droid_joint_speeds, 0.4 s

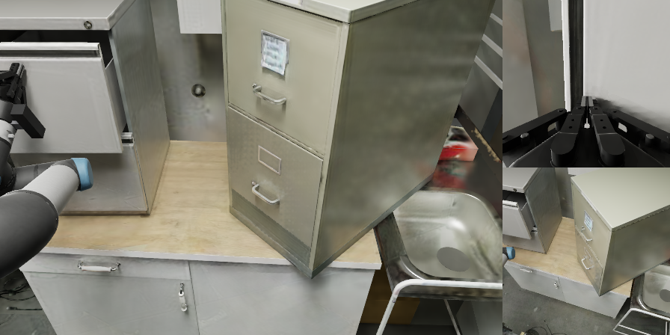R joints -162 -69 94 -230 -104 83, 629 283 597, 91 4 41, 41 2 -91, 1. Camera -208 -288 976, 79 3 -61, 4 -100 0

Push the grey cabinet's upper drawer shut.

[-0.03, 0.11, -0.15, 0.05, 0.02, 0.01, 1.00]
